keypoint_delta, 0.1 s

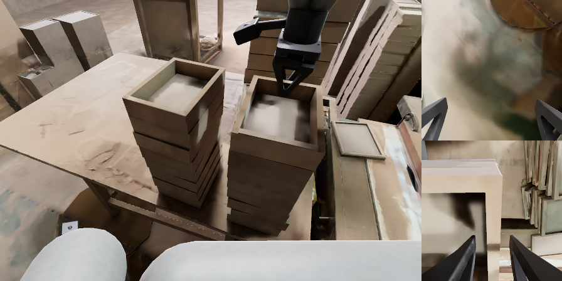R 148 219 363, 0 100 1, 33 -1 95, 33. L -410 682 155, -50 85 14, 83 43 37, 89. Base. Camera 531, 0 72 70, 100 0 0

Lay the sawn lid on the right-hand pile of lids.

R500500500498500496501500504 L500500500500500500500500500 B500500500
